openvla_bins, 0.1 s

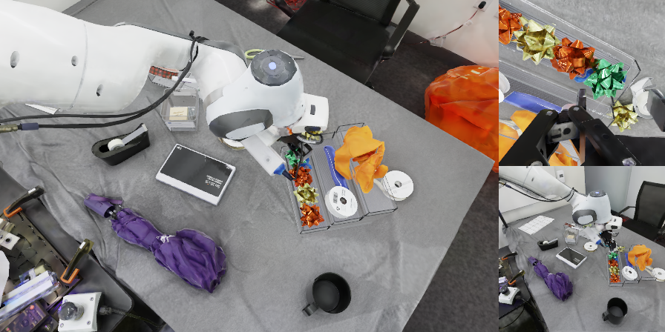R 105 -50 810, 20 30 93, -60 -72 36, 63. Camera 831, 0 -45 -89

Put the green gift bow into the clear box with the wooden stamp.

131 130 140 128 128 128 183
